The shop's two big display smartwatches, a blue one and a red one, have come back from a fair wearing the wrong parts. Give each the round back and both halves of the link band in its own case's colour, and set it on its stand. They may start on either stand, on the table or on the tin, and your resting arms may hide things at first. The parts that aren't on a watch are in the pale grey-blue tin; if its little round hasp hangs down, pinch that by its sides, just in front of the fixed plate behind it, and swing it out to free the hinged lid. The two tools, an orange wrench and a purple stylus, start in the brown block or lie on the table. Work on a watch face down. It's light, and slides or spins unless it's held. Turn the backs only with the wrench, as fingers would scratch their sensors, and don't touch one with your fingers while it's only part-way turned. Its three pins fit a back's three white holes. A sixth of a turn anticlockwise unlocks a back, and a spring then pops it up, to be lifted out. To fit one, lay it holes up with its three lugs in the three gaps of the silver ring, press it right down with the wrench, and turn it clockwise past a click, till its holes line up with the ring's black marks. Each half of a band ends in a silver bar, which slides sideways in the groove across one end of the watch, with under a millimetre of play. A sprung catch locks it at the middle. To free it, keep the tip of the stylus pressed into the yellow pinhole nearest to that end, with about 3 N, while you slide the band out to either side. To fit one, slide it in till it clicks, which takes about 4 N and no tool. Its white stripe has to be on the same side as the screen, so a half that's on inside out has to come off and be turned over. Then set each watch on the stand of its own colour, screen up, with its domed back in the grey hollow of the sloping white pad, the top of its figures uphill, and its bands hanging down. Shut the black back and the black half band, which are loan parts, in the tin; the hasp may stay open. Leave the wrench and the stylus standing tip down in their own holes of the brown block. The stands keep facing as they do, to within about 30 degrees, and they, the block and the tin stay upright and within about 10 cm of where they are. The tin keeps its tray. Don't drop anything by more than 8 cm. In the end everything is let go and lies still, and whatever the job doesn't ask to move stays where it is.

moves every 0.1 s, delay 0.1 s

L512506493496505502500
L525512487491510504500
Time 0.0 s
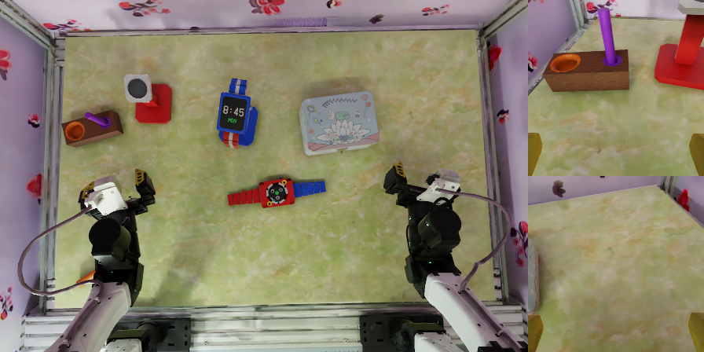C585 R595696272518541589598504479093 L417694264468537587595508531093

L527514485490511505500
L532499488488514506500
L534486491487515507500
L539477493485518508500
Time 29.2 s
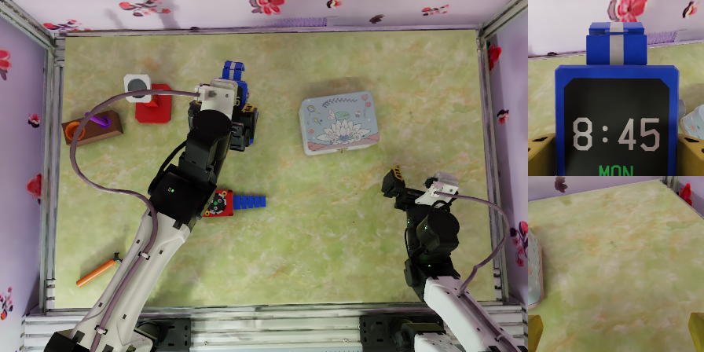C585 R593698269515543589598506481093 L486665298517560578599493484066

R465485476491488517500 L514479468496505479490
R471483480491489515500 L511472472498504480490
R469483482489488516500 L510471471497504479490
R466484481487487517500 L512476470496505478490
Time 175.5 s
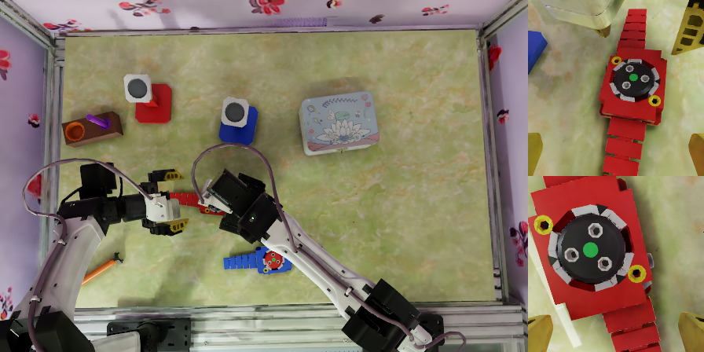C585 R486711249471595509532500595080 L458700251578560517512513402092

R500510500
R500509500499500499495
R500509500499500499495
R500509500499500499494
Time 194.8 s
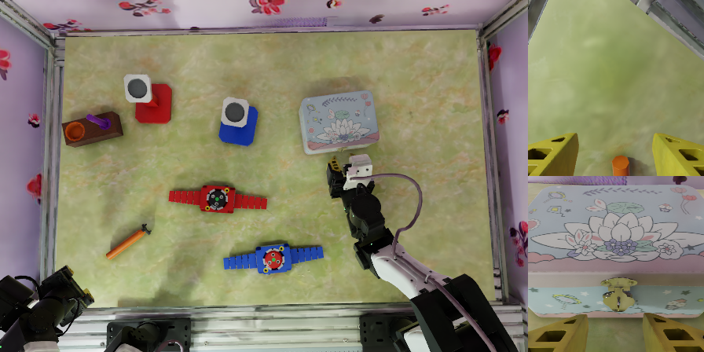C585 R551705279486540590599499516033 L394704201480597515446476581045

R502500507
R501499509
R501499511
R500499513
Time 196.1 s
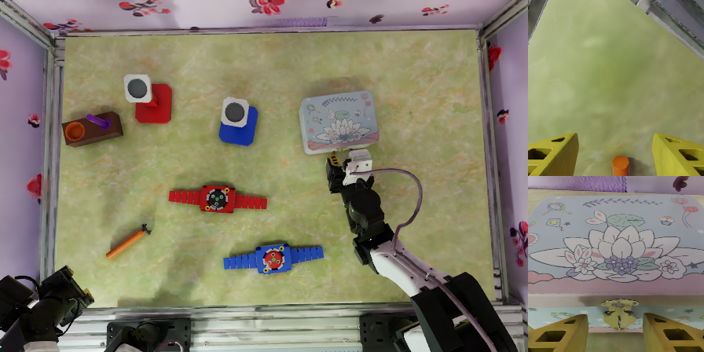C585 R551704282486540591599500515033 L394704201480597515446476581045

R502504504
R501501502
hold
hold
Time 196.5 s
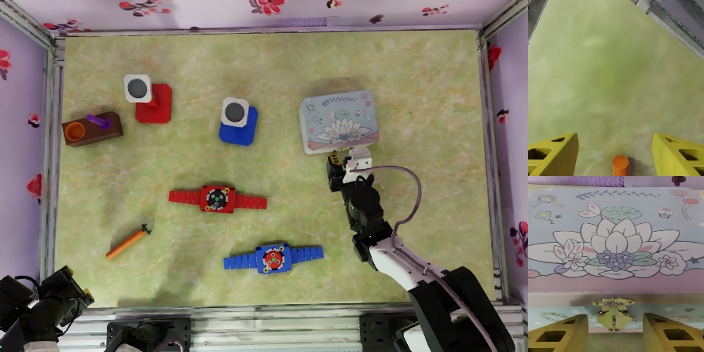C585 R551705283487541590599499514033 L394704201480597515446476581045

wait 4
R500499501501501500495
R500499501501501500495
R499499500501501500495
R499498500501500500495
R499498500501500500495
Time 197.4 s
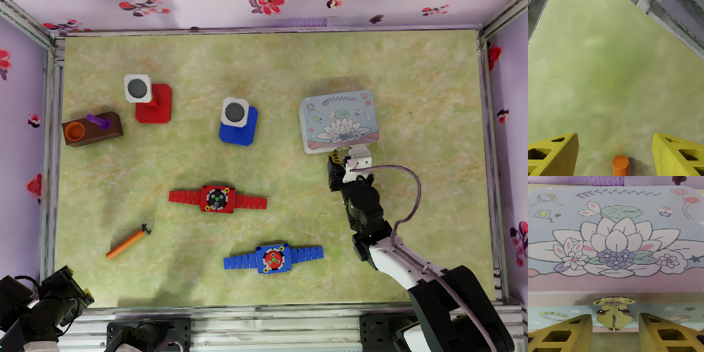C585 R551706283487541590599499514026 L394704201480597515446476581045

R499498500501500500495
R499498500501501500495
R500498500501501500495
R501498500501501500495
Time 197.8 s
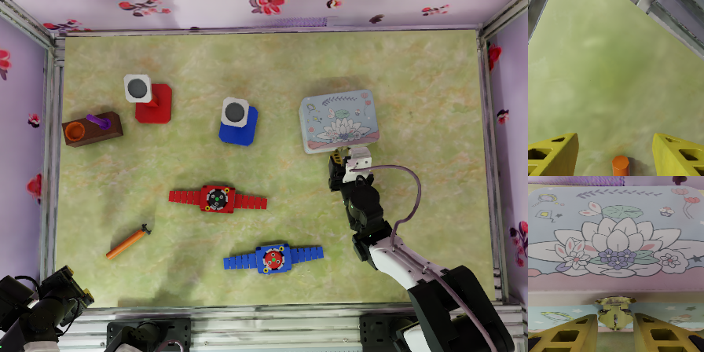C585 R551706283487541590599499515020 L394704201480597515446476581045

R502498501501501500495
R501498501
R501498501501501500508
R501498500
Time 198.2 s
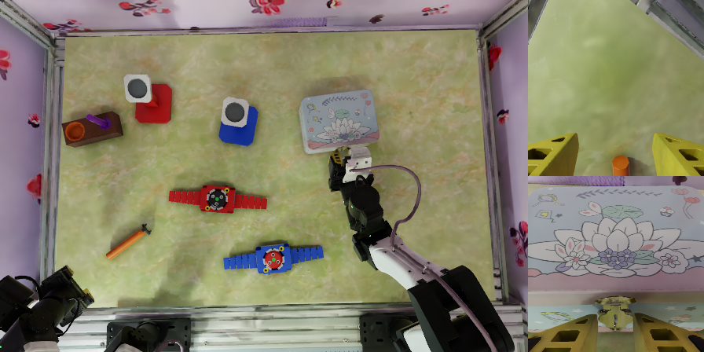C585 R551706283487541590599499515020 L394704201480597515446476581045

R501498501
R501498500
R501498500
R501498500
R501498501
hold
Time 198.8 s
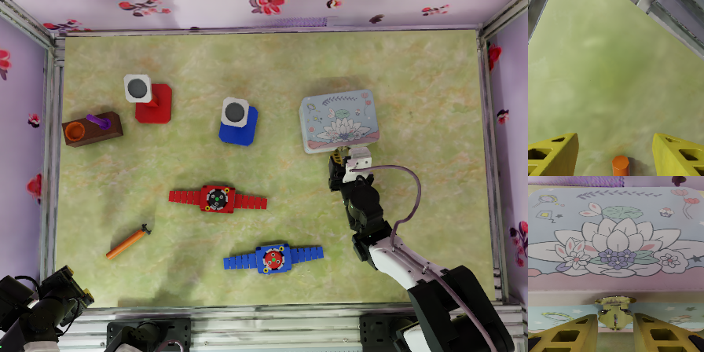C585 R551705284487540591599499514020 L394704201480597515446476581045

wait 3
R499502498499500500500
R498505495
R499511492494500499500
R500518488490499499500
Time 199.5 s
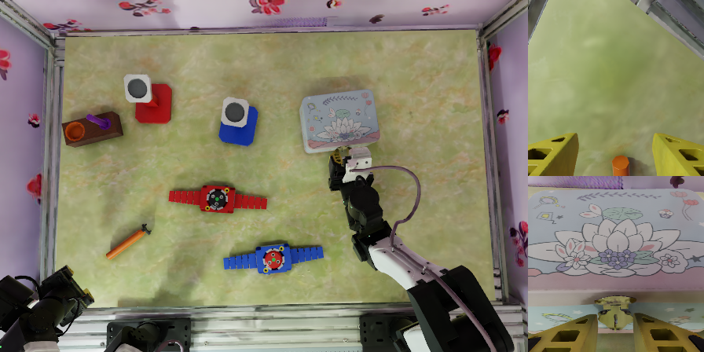C585 R551705284488540591599499513020 L394704201480597515446476581045

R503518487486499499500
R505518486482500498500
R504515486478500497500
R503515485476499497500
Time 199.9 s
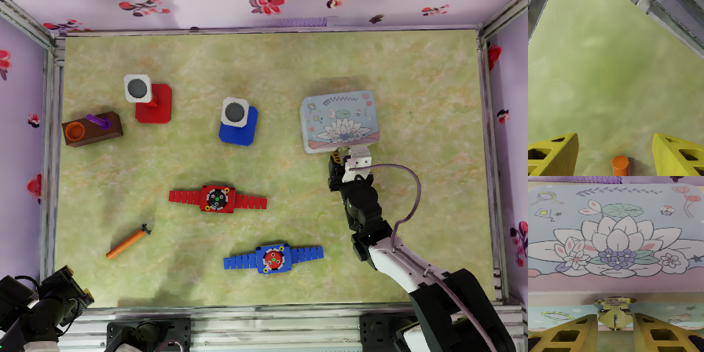C585 R551706283489544589599499512020 L394704201480597515446476581045

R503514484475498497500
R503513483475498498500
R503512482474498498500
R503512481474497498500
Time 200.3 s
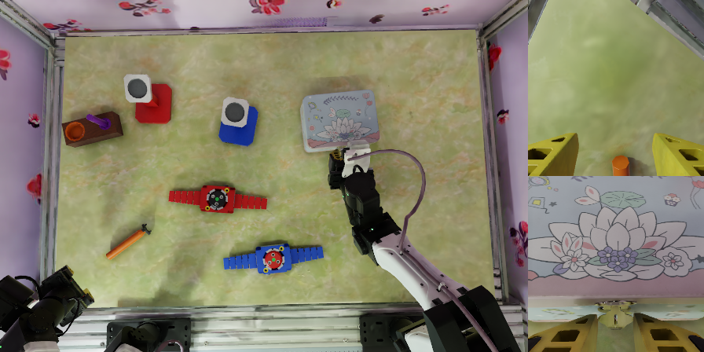C585 R551706283491557582599499511020 L394704201480597515446476581045

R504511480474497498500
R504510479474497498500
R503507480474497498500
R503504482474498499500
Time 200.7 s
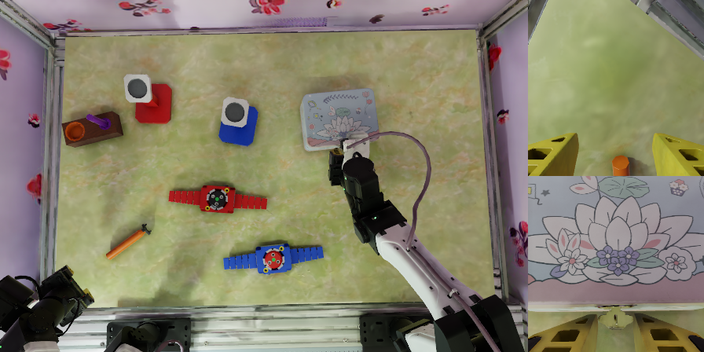C585 R551705283493569572599498511020 L394704201480597515446476581045

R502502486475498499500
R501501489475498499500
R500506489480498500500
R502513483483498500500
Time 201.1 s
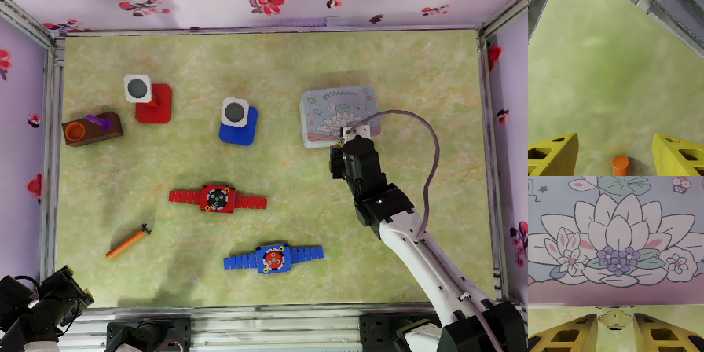C585 R551701285494579561599498512020 L394704201480597515446476581045

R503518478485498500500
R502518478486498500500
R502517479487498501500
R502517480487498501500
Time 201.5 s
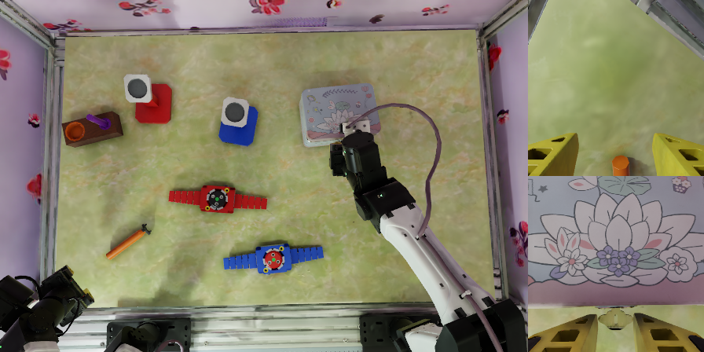C585 R551701285495581559599498512020 L394704201480597515446476581045

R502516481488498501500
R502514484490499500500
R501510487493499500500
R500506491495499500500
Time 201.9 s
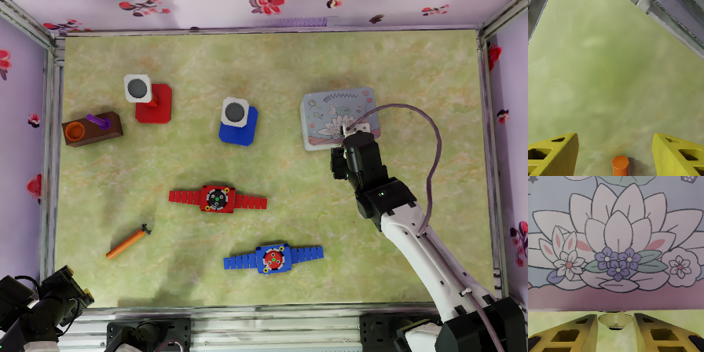C585 R552704282494585553599499513020 L394704201480597515446476581045

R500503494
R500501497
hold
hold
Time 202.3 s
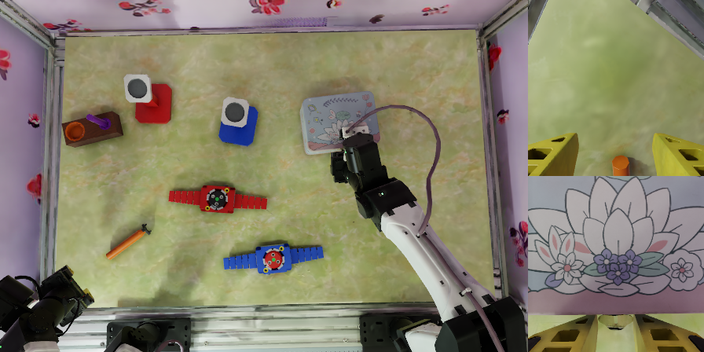C585 R552705280494587549599499514020 L394704201480597515446476581045

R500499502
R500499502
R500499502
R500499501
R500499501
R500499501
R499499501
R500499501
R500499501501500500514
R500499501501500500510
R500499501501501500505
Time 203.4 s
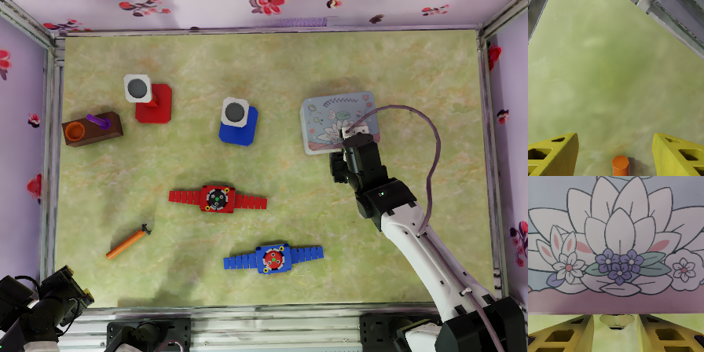C585 R551705280493587549599500514029 L394704201480597515446476581045

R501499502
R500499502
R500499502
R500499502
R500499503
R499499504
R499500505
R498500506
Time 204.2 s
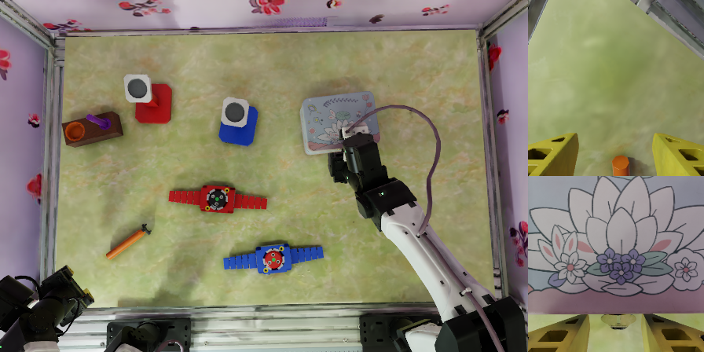C585 R551705280493587549599500514031 L394704201480597515446476581045

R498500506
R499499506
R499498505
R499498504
